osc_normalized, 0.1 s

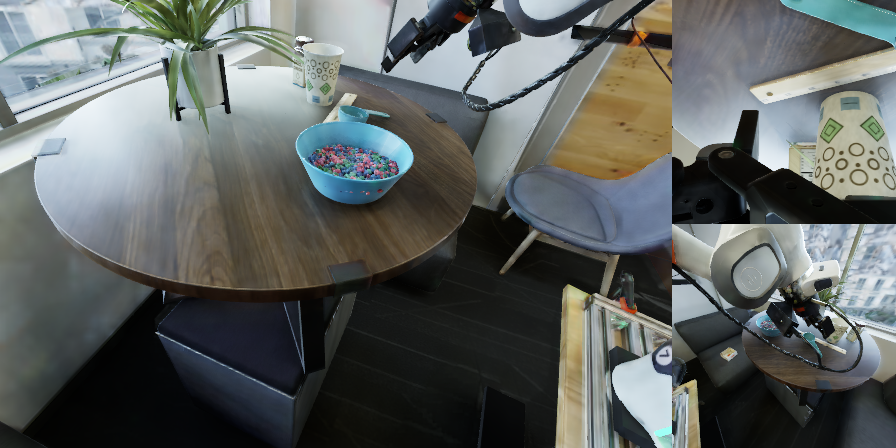R 650 -131 124, 56 -16 -82, 22 97 -4, 88. Camera 419 516 303, 33 -67 -67, -85 -52 10

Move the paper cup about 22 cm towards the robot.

[0.044, 0.008, 0.000, 0.002, -0.029, -0.005, -1.00]
